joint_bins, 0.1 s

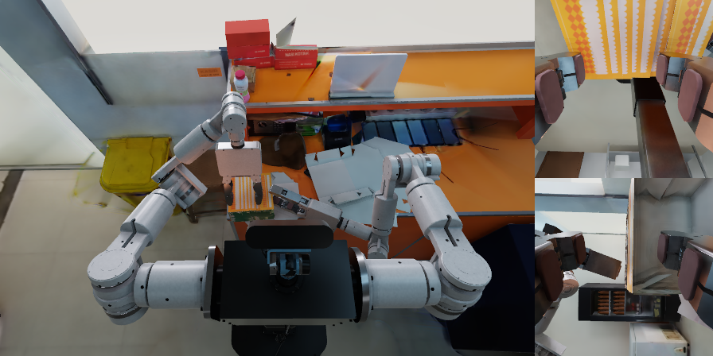R joints -20 91 89 104 112 105 -124, 406 28 129, 42 91 0, 0 -1 -100, 101. L joints -151 -100 140 -84 -70 128 -84, 376 142 144, -31 0 -95, -1 -100 0, 102. Camera -125 28 1280, 47 2 -88, 0 -100 -2

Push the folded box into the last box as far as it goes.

128 128 128 129 128 129 127 253 128 128 128 128 128 128 128 255
